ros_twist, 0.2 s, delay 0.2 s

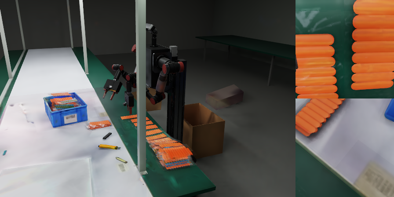R 438 -63 179, 53 41 -74, 62 -78 0, 70. L 280 41 73, 0 0 -100, -3 -100 0, 70. Base. Head 0 48. Camera 833 1990 925, -32 -88 -34, -94 35 0

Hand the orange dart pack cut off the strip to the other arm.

right_twist: {linear: {x: 0.000, y: 0.000, z: 0.000}, angular: {x: 0.00, y: 0.00, z: 0.00}}
right_gripper: {position: 0.070}
left_twist: {linear: {x: 0.000, y: 0.000, z: 0.000}, angular: {x: 0.00, y: 0.00, z: 0.00}}
left_gripper: {position: 0.070}
cmd_vel: {linear: {x: -0.006, y: -0.050}, angular: {z: 0.00}}
head: {pan: 0.00, tilt: 0.00}
